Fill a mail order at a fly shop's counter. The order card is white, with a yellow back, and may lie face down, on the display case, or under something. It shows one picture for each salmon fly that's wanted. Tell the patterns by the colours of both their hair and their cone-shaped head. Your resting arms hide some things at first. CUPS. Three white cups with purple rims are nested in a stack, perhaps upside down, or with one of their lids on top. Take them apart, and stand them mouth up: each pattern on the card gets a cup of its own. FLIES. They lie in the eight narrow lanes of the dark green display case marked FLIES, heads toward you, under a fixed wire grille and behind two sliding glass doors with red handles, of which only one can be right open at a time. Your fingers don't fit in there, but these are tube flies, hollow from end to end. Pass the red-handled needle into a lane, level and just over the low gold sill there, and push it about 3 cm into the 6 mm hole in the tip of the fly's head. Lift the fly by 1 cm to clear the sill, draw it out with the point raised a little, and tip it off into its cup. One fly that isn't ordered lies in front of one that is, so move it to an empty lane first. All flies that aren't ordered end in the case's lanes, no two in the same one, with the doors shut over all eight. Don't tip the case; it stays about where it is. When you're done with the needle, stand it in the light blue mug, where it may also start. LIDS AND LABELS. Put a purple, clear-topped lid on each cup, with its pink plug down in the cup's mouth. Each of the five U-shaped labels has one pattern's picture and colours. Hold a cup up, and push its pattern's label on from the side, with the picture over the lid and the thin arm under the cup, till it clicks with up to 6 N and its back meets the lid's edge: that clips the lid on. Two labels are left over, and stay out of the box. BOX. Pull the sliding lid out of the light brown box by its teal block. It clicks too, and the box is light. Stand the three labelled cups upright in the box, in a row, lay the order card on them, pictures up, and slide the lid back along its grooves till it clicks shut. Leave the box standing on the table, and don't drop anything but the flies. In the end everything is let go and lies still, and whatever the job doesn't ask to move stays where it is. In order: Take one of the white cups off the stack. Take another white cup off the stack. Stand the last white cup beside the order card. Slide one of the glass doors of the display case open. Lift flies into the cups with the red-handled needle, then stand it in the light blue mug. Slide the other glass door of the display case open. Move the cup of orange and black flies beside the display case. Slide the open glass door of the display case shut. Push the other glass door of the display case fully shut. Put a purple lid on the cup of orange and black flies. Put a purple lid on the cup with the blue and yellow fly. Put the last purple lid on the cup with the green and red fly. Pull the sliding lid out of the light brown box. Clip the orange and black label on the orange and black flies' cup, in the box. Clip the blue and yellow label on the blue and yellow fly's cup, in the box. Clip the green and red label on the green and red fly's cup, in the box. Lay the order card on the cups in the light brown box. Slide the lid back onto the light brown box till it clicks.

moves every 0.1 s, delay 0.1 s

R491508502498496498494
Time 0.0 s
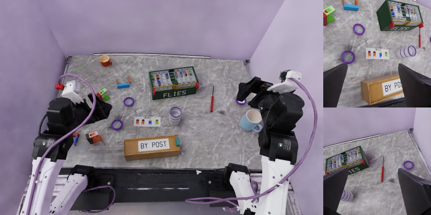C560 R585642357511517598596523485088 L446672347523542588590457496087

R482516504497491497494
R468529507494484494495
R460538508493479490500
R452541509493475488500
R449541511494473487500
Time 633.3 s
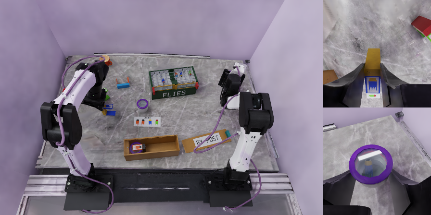C560 R598713427536524590593502462057 L439710373467595501516505599026

R448440477500482500490 L542494521502535502490
R442445474500480499490 L533494517502529502490
R435459470499477499490 L519495512502519502490
R431473467498475499490 L509496509502511502490
R428486465498474498490 L502498506502505502490
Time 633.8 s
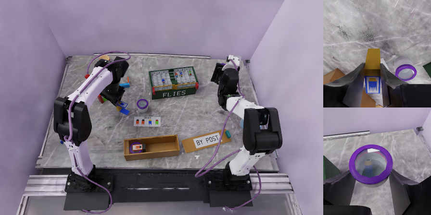C560 R578695419518522596598503481057 L452709377469594511547505588026

R428492464499474498490 L499498505502502501490
R427493464500474498490 L499498506
R427490465502473499490 L500498506
R428487466503474499490 L500498506
R428485466504474500490 L499498505
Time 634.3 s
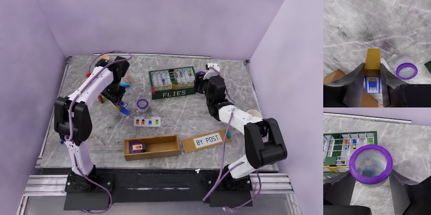C560 R546696404485527595599503515057 L452709378470594512550505587026

R429485465504474500490 L499499503
R429486465504474500490 L498499502
R429486465504474500490
R429486465504474500490
R429487465504474500490
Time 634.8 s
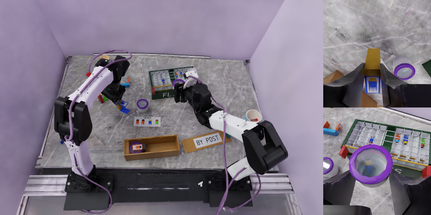C560 R521696392460527587591503541057 L452709379469594514550504587026

R428487467504474501490
R427494470504474501490
R426498472505475502490
R430506475506476503490
R434510477507477505490
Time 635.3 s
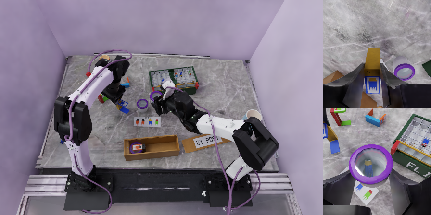C560 R495702377436531571575503566057 L452709379469594514550504587026

R443509483508480506490
R449505487508483507490
R456496492509486509490
R460490495509488510490
R466485498509489510490
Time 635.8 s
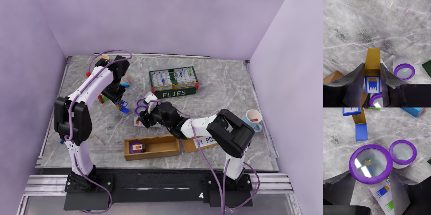C560 R478719367424534555560503580057 L452709379469594514550504587026

R470484500509491509490
R477478502509493508490
R481475503508494508490
R485473504508495507490
R487473505507496507490
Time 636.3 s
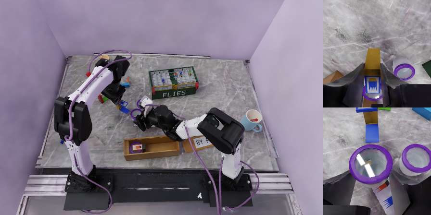C560 R473721366421531552556503583057 L452709379469594514550504587026

R488475505507496506490
R488476505507496506490
R489478505506496506490
R493484503504497504490
R498493501
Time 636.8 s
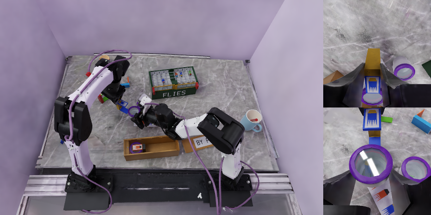C560 R470716366418525551553502585057 L452709379469594514550504587026

hold
R502501501
R502501501
R502501501
R502501501
R502501500
R501501500
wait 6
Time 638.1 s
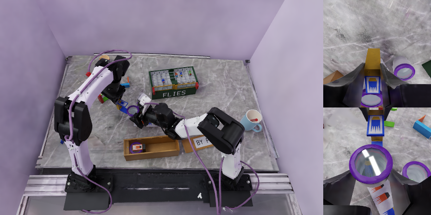C560 R470715366417523550552501586057 L452709379469594514550504587026

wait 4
L501501498
L501501496
L502502495501500499490
L502502493
L504502492
L506500492
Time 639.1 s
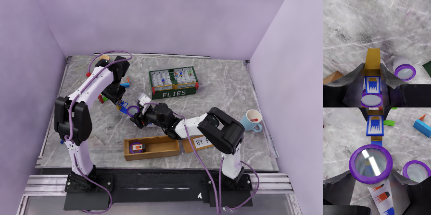C560 R470715366417524550552501586057 L452710378468594513550505587026

L508497493502500498490
L508497493503499498490
L507497492502499498490
L507497492502498498490
L507496493502498498490
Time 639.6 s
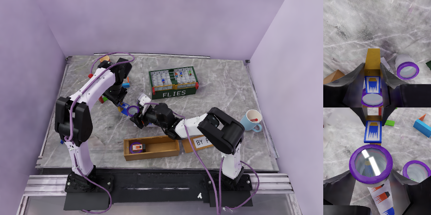C560 R470715366417524550552501586057 L454710377469594513551505586026

L508496492502498498490
L508496492502498498490
L508496491502498498490
L505497492
L503497492
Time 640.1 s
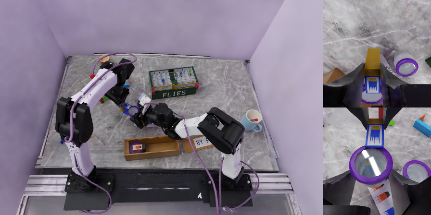C560 R470715366417524550552501586057 L457710376469594514551504586026

L501498493
L501498493
L501498493
L501498494
L501497495
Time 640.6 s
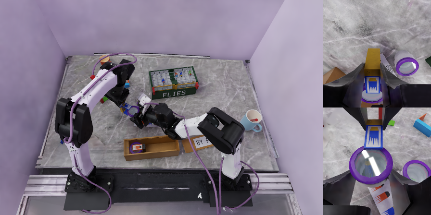C560 R470715366417524550552501586057 L457710375469594514551504586026

L502498498
L502499499
hold
hold
hold
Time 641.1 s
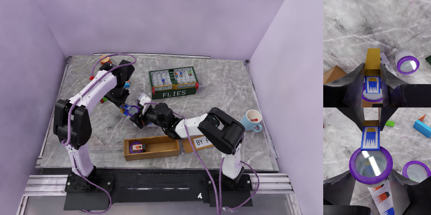C560 R470715366417524550552501586057 L457709374470594515550502587026

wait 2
L504500499
L508500496
L511500495
L513500493
L511500493
L509500493
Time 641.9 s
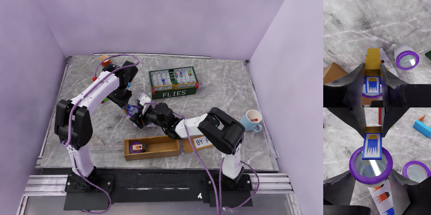C560 R470715366417524550552501586057 L461709373471594516551501586026

L504500494
L506500493
L508500492
L508501492
L510501491
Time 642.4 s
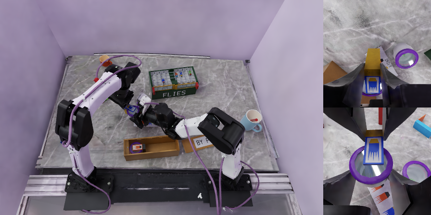C560 R470715366417524550552501586057 L463709373470594517550500587026

L510501490
L507501491
L506501492497500500490
L506501492497500499490
L506501492497501499490
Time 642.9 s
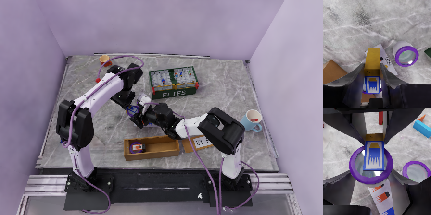C560 R470715366417524550552501586057 L464709372469593518549500587026

L506501493497501499490
L506501492496501499490
L505501493497501499490
L505501494497501499490
L506501495497501498490
